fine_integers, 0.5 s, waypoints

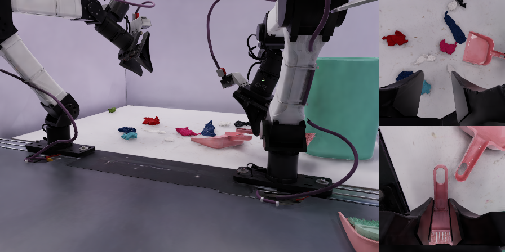R 149 -221 82, 6 39 -92, 99 -14 0, 22. L 256 168 222, 70 -42 -58, -33 -91 26, 46. Camera -676 -364 280, 90 37 -23, 38 -93 0
14949,-22081,8209,-21497,-18680,-4389,2186,25636,16774,22153,24790,-2727,11687,4645

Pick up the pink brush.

25074,-10762,14846,-19892,-16388,-9458,4,26110,16167,22509,24420,-2636,11769,4646
